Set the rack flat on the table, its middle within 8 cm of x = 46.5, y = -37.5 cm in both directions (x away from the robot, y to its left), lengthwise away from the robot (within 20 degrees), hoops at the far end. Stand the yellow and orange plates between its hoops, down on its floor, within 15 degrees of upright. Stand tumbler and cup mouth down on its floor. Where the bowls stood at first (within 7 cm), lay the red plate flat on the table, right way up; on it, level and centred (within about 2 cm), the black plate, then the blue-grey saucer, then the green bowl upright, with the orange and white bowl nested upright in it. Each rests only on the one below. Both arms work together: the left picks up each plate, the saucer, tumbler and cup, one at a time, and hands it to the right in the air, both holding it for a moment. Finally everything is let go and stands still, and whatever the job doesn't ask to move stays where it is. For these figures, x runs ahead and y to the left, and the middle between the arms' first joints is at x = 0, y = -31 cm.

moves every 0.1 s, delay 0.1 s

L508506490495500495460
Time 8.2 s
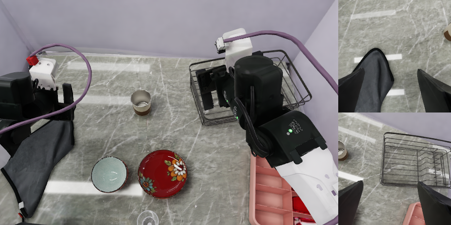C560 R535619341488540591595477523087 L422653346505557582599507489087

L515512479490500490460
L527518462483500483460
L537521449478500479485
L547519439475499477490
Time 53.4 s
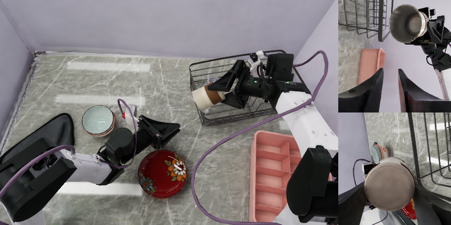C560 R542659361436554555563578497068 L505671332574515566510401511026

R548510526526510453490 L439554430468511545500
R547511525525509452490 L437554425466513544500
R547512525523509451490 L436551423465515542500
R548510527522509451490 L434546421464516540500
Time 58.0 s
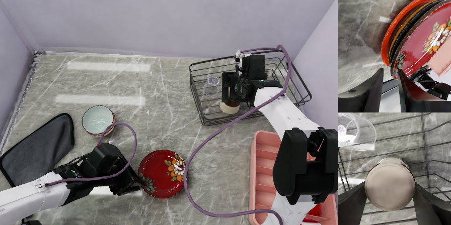C560 R562684373497578563600500505068 L481696297555579527569439538026

hold
hold
hold
R500499500500500500515 L500499500500501500474
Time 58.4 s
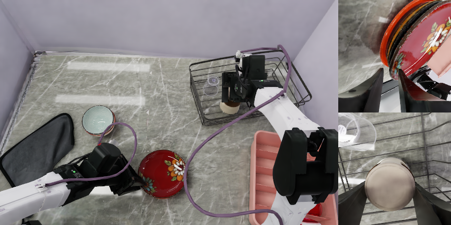C560 R562684373497578563600500505068 L481696297556579527569438538026

R500499500500500500515 L500499500500501500474
R500499500500500500514 L500499500500501500484
L499500499500501501495
L499500499500500501495
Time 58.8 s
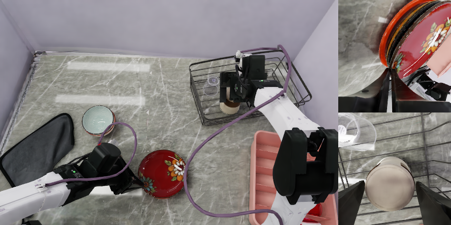C560 R562684373497578563600500505082 L481696297556578527569438537007

L499500499500500501495
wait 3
R500496495499500500500
R501492490497500500500
R501482486
R502472483
R501455488505500501500
R500443493511500501500
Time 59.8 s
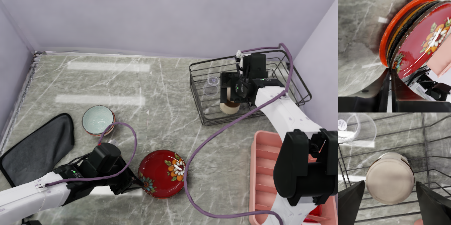C560 R562680371497579562600500505082 L481696297556578527569438538007

R499440495515500501500
R499445494516500501500
R501462492511500501500
R502479489507500501500
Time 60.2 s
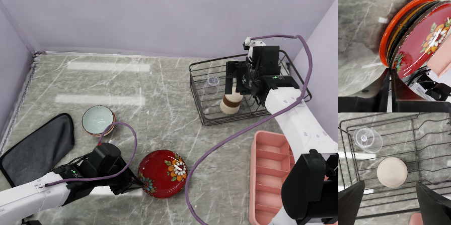C560 R562661371497567574600499505082 L481696297555579527569438538007

R502496490
R500505491
R500507494
R500505495
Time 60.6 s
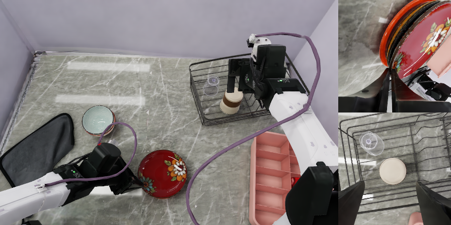C560 R562659370497565576600499505082 L481696297555579527569438538007

R500505495
R500505495
R500504495
R500500497
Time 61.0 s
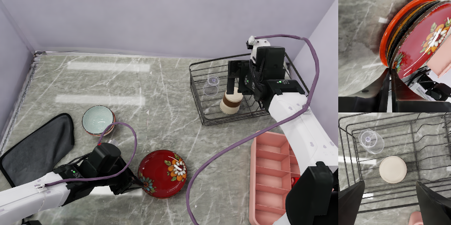C560 R562660369496566575600500505082 L481696297555579527569438538007

R500497499
R500497501
hold
hold
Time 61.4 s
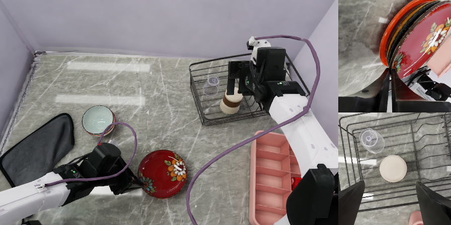C560 R562660368496565576600500505082 L481696297555579527569438538007

hold
hold
R500501500499500500462 L497501498499501501495
R500501500499500500462 L494501495
R489501493498501508473 L495494496501501497495
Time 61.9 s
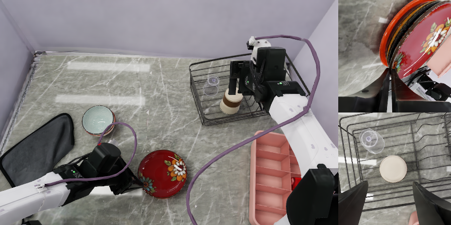C560 R562660368496565576600500505046 L481696297555579527569439538007

R479501486496501517500 L497488498503501493495
R463501472493501529500 L502478502508502485495
R453498459490502538500 L509469505513503477495
R444495449486502543500 L505468502510502478496
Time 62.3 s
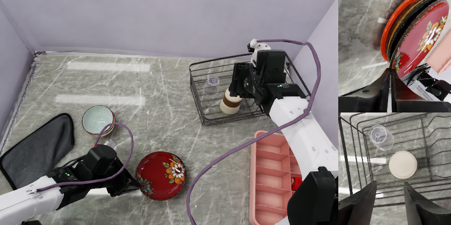C560 R557661365487566574599514504044 L479693295558576529567436536006

R440492445484502545500 L501467498507501480496
R436493443480501546500 L500458514506494485496
R435495441476500546500 L501450532507487488497
R436495443473500544500 L504442558509479489497
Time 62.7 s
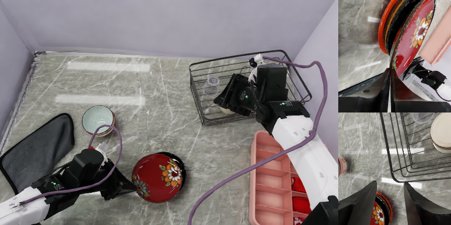C560 R540659348460564566582557496044 L476688294564570532561429535005

R437493443471500543500 L507433580511473489497
R442494447472500537500 L508435587513472489497
R448495450473499533500 L506443585511473490497
R462498462480498522500 L506456566509480491497
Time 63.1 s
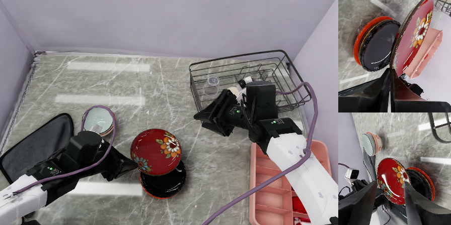C560 R525659334439559553560578481044 L478677310557567547552426542005

R473502471485497514500 L506462553509486491497
R484502483491498507500 L506467538509491491497
R490502490495498504500 L506469529509493491497
R494501493497498503500 L506471525509495490497
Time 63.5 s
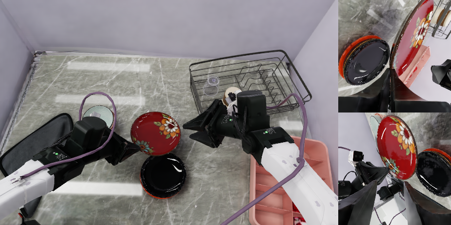C560 R517660327431556545549583472044 L478674319551567553548426547005

R495501494498498502500 L506471524509495490497
R496501494498498502500 L507470524509496490497
R496501494498498501500 L507470524510495490497
R496501495 L507471523510496490497
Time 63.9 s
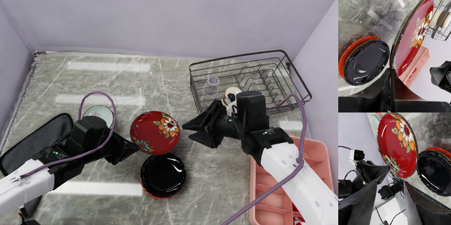C560 R517660326430556545548583471044 L478673320551567554547426548005

R497501496 L507475518509498492497
R499501498 L507480514508499493497
L507483511507500495497
L506487507506501496497
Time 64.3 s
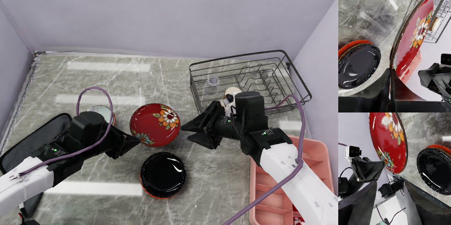C560 R516660326429555543547583471044 L478669324552563558542422547005

L505491505505501497497
L503494502503501498497
L502497501
hold
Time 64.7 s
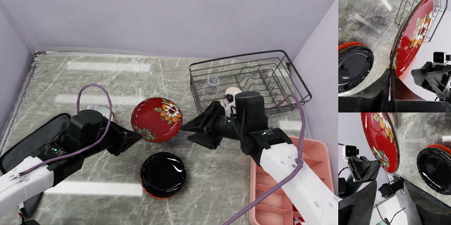C560 R516660325429555543547583471044 L480666326554559561539419543005

L501502498
L500502498
L500502498
L500502498
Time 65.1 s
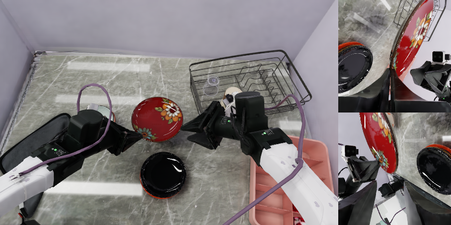C560 R516660325429555543547583471044 L480666326554558561539419543005

L500502499
L500502499
L500502499
L500502499
L500502499
R496502505501501501500 L500502499
R493503509503502501500 L500502499
R489509511503502501500
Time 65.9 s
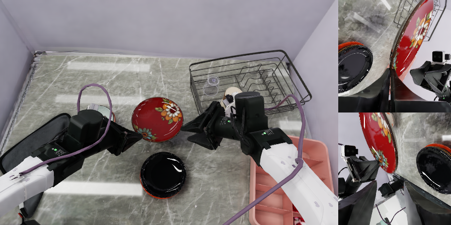C560 R516660325429555543547583471044 L480666326554558560539419543005

R485515511
R483518511
R483517512501502500500
R486513510501502499500
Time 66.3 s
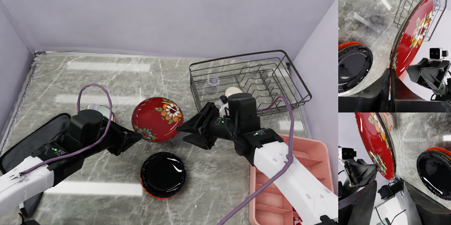C560 R512664327428555542547583471044 L480666326554558560539419543005

R489511508501501499500
R493507506
R495504505
R497502505
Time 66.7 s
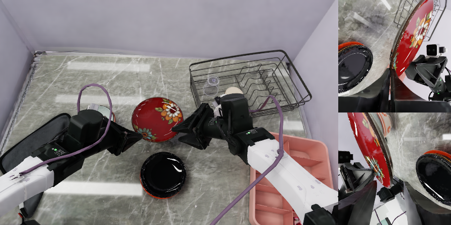C560 R510667328428556541547583470044 L480666326554558560539419543005

R497501505
R497502505
R497502504
R498502504
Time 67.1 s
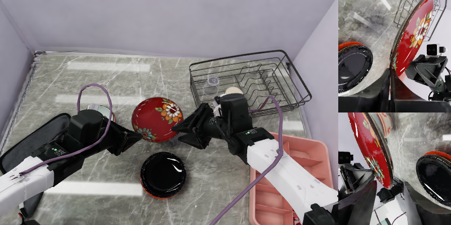C560 R509667328429556542547583470044 L480666326554558560539419543005

R499502502
R500502501
hold
hold
